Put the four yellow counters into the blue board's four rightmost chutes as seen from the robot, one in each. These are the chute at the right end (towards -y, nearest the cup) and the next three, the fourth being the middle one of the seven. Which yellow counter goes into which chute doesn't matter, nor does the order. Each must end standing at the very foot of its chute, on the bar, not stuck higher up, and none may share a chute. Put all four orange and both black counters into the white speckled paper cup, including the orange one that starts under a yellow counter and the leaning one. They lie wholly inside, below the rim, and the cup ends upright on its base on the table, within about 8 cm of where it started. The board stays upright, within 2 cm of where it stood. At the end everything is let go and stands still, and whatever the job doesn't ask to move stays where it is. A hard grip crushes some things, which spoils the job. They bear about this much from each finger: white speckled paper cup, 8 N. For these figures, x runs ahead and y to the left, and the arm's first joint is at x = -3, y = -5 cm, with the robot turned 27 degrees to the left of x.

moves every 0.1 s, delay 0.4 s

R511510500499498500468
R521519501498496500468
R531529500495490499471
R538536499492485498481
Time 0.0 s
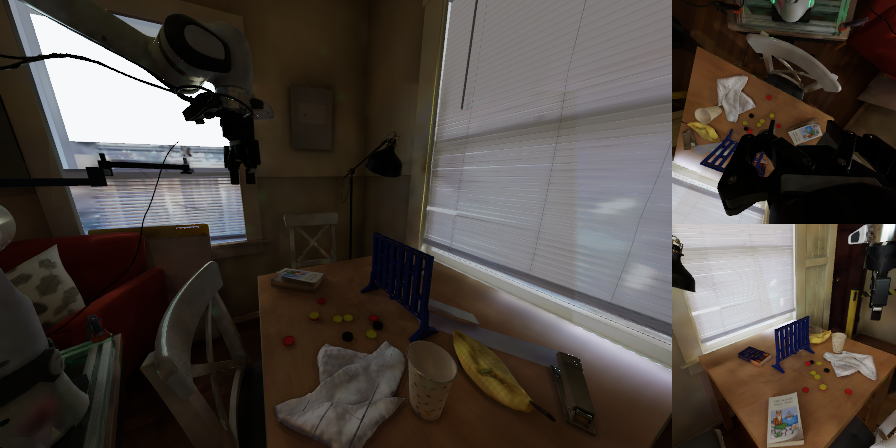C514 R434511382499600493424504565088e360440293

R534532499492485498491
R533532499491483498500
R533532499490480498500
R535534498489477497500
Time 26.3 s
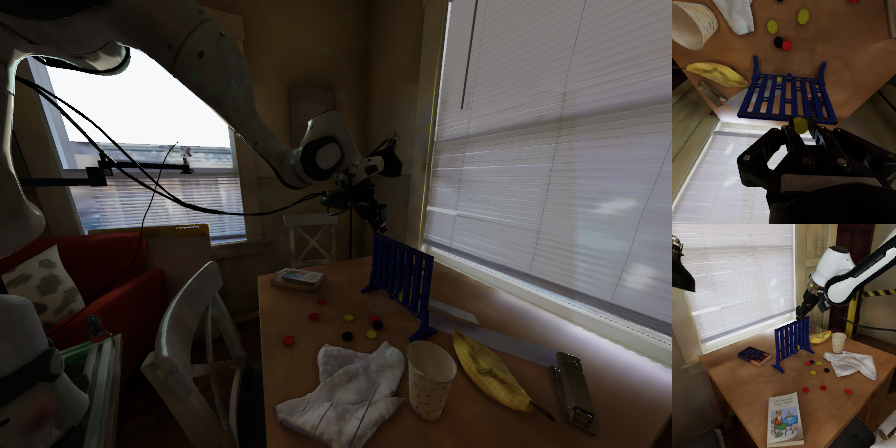C514 R532543397550583523455502589030e408451325

R528509507502501496490
R526506507502501496490
R523503506501501496490
R520504505
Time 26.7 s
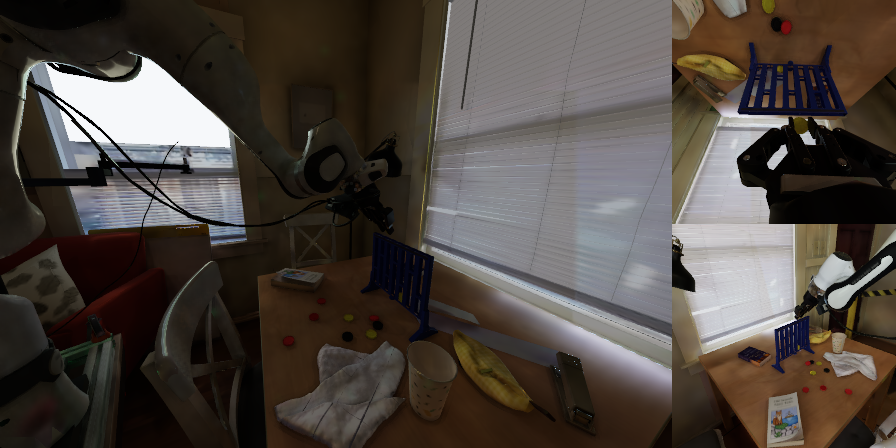C514 R536545397554580526457499590030e411452326

R517505505
R515506505
R515507505
R514505504
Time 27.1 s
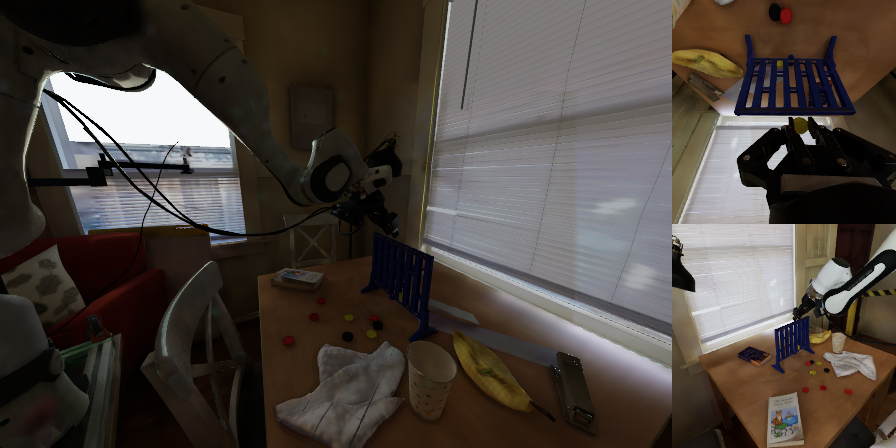C514 R541548398557578528458498591030e415455328

R513502503
R512500503
R511498503
R511498503
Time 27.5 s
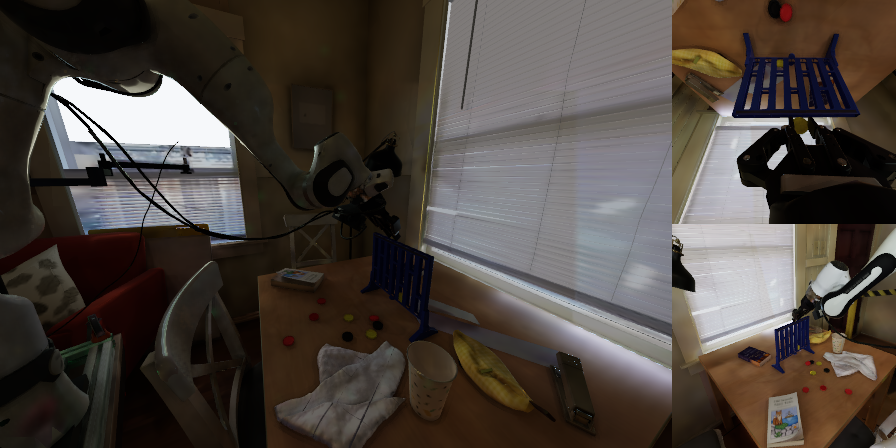C514 R541550399557577528458498591030e416456329

R511498503
R510499502
R507500502
R504501501
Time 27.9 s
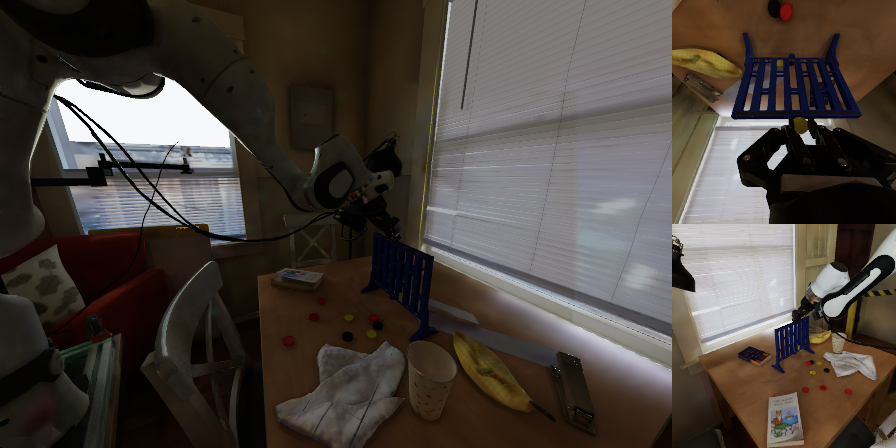C514 R542551399557577528458498591030e417457330

hold
hold
R498500499
R498500498
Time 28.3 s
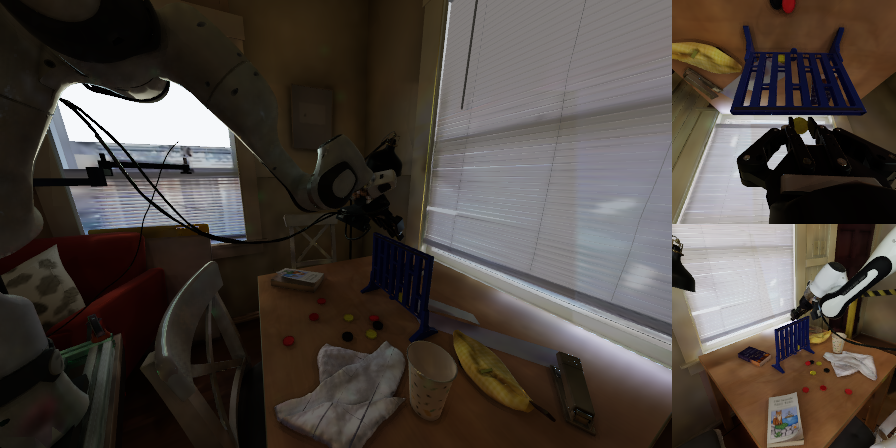C514 R545550400558576528458499591030e417458331

R498500498
R498500498
R498499499
R498499499
R498499499
R498498499
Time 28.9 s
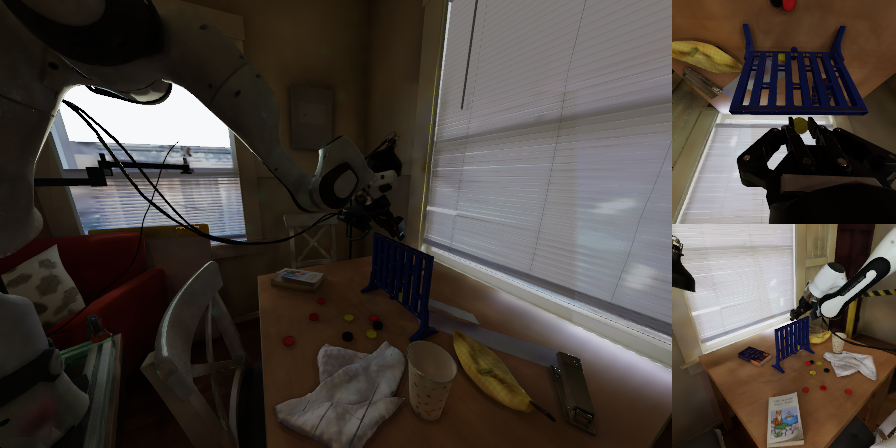C514 R545551400558577527458499591030e418459331

R498498499
R498498499
R498499499
hold
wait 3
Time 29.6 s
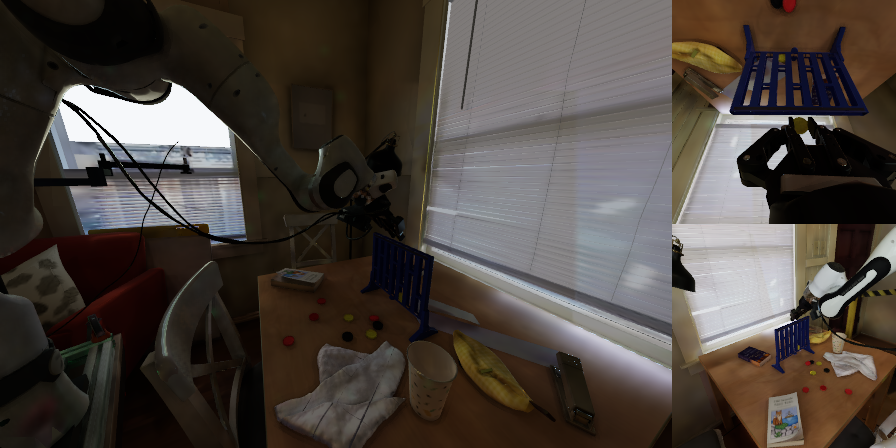C514 R545550400558577527458500591030e418459331

R498504500
R499507500
R499506500
R500508501
R501509501
R502509501
R502507502
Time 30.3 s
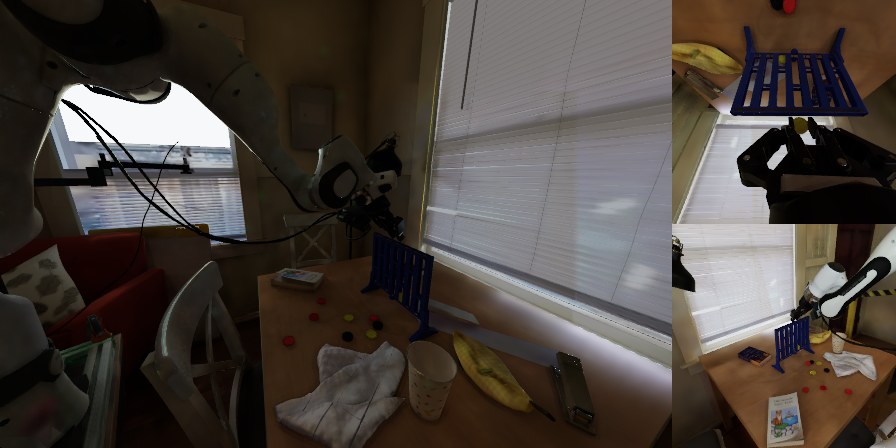C514 R544551400558577527458500591030e418458331

R503506502
R503506502
R503506502
R503506502
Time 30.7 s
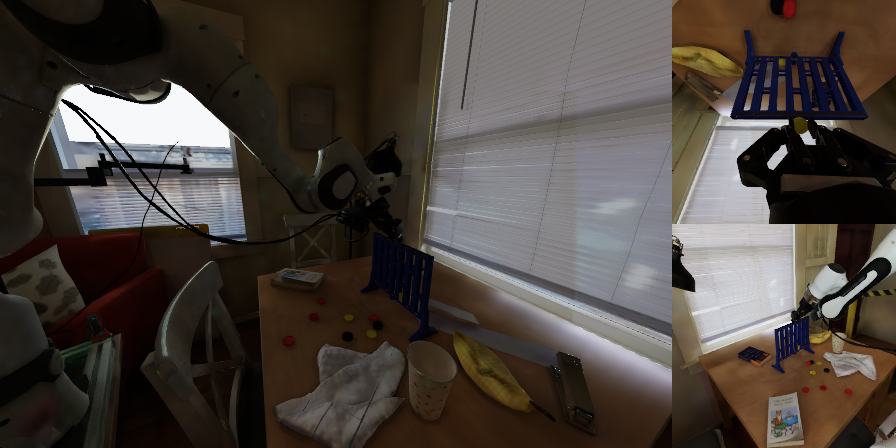C514 R544552399557578527458500591030e418459331

R503506502
R503506502
R503506502
R502506502
R502503502
R502499502
R502498501
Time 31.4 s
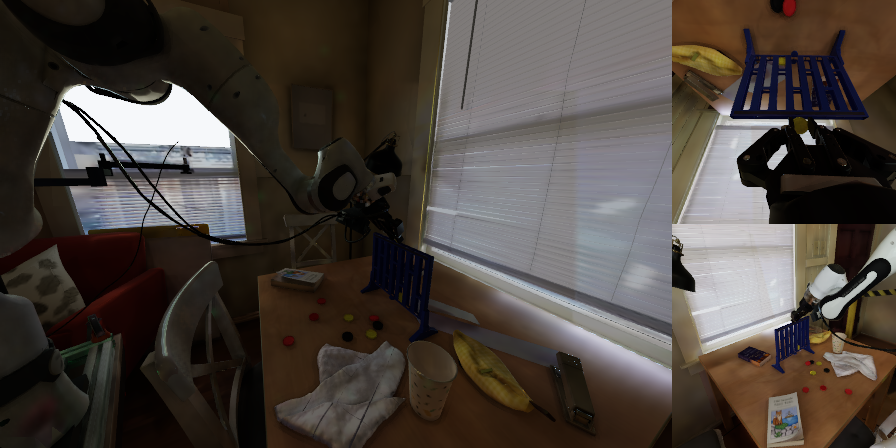C514 R544553399558577527458500591030e418459331

R502498501
R502498501
R502498501
R502498501
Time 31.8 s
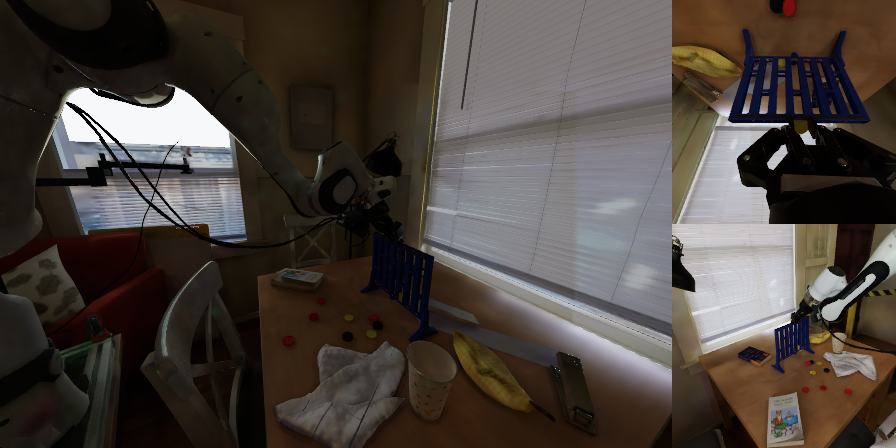C514 R544554400558577527458499591030e419460332

R502498501
R502498501
R501499501
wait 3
R500500500500500501526
R500500500500500501526
R500500500500500501526
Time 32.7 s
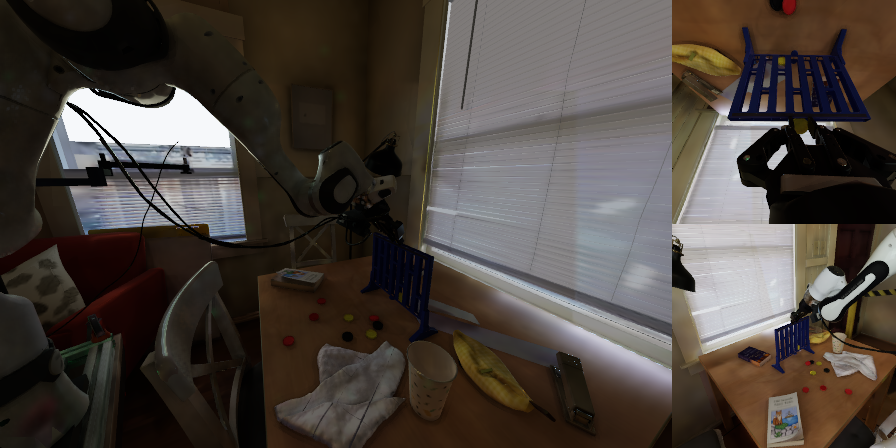C514 R545554400558577527458499591030e419460332

R499500499500500501518
R492494496500500501508
R486489493
R474486489495497503500
